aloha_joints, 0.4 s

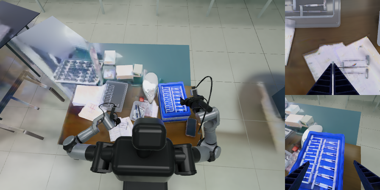R joints -19 -46 -29 -131 -59 91 -82, 442 -318 318, 79 22 -57, 26 -96 0, 103. L joints -15 61 -28 -129 38 80 44, 327 253 56, 37 -3 -93, -13 -99 -2, 5. Camera -108 -11 1381, 46 2 -89, 2 -100 -1
[-0.265, 1.063, -0.496, -2.260, 0.668, 1.388, 0.760, 0.05, -0.330, -0.800, -0.502, -2.294, -1.037, 1.596, -1.437, 1.00]

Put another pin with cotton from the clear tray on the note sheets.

[-0.110, 1.008, -0.609, -2.341, 0.437, 1.342, 0.693, 0.00, -0.330, -0.800, -0.502, -2.294, -1.037, 1.596, -1.437, 1.00]
